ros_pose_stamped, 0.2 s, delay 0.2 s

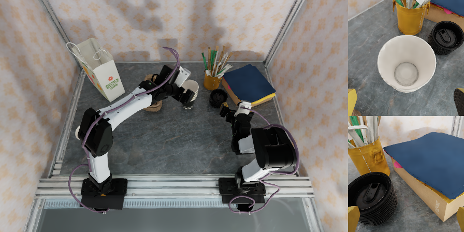R 363 -310 103, 96 -12 -24, -16 -98 -14, 93. L 402 -49 200, 55 -49 -68, -66 -75 0, 92. Camera -176 -15 970, 49 1 -87, 0 -100 -1
right_pose: {position: {x: 0.3633, y: -0.3103, z: 0.1028}, orientation: {x: -0.781, y: 0.106, z: -0.615, w: 0.006}}
right_gripper: {position: 0.0927}
left_pose: {position: {x: 0.4019, y: -0.0489, z: 0.2002}, orientation: {x: 0.857, y: -0.323, z: 0.376, w: 0.142}}
left_gripper: {position: 0.0918}

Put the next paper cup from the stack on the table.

right_pose: {position: {x: 0.3634, y: -0.3104, z: 0.1030}, orientation: {x: -0.781, y: 0.106, z: -0.616, w: 0.006}}
left_pose: {position: {x: 0.4050, y: -0.0518, z: 0.1926}, orientation: {x: 0.858, y: -0.324, z: 0.374, w: 0.141}}
left_gripper: {position: 0.0923}
